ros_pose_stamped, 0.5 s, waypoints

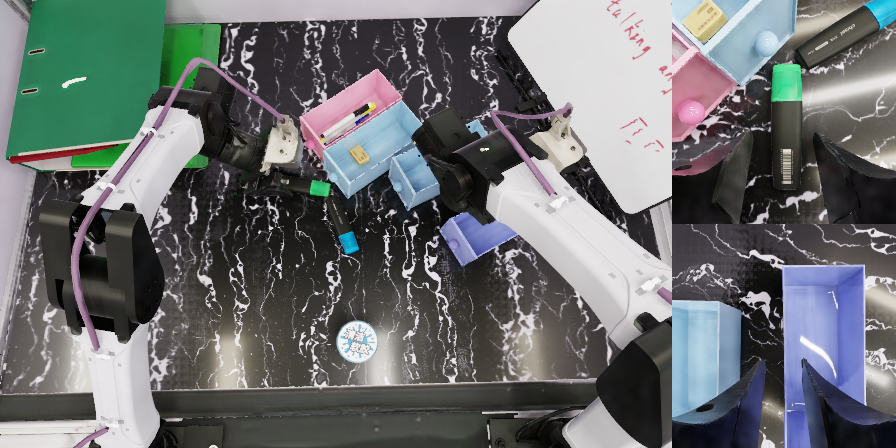R 377 -231 107, 34 -66 -68, -89 -45 -1, 27. L 435 101 33, -14 -81 -57, -98 20 -3, 49. Camera 141 26 762, 27 0 -96, -2 -100 -1
right_pose: {position: {x: 0.3775, y: -0.2308, z: 0.1067}, orientation: {x: 0.779, y: -0.480, z: 0.345, w: 0.208}}
right_gripper: {position: 0.0274}
left_pose: {position: {x: 0.4349, y: 0.1014, z: 0.0330}, orientation: {x: 0.557, y: -0.690, z: 0.303, w: 0.349}}
left_gripper: {position: 0.0491}

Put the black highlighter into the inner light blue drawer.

left_pose: {position: {x: 0.4323, y: 0.1013, z: 0.0177}, orientation: {x: 0.562, y: -0.687, z: 0.294, w: 0.354}}
left_gripper: {position: 0.0078}
